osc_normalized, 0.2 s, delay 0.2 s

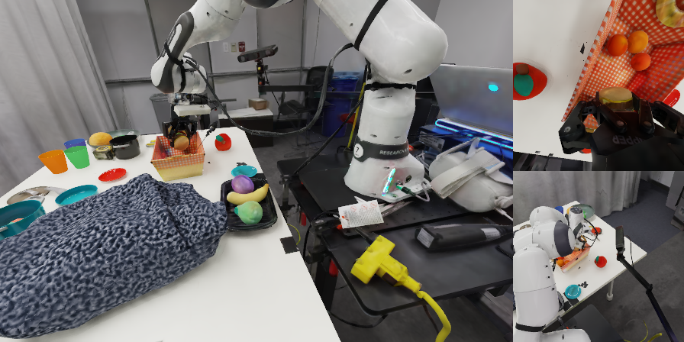R 562 -451 77, 18 2 -98, 82 55 16, 69. Camera 412 474 418, -16 -86 -48, -98 20 -3

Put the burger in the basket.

[0.009, -0.001, -0.052, 0.000, 0.000, 0.000, 0.37]
